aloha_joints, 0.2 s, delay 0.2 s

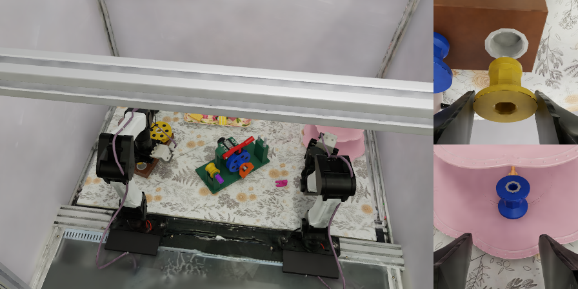R joints 4 87 13 63 27 6, 352 -349 92, 91 -37 -17, -38 -92 -1, 54. L joints 1 83 56 -63 0 104, 239 350 89, 1 2 -100, -98 21 0, 45. Camera -585 -59 1262, 62 8 -78, 13 -99 0
[0.016, 1.441, 0.978, -1.105, 0.005, 1.811, 0.53, 0.076, 1.525, 0.227, 1.093, 0.465, 0.102, 0.63]

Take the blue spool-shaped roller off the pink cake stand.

[0.017, 1.441, 0.978, -1.105, 0.005, 1.811, 0.00, 0.075, 1.526, 0.230, 1.093, 0.482, 0.095, 0.64]
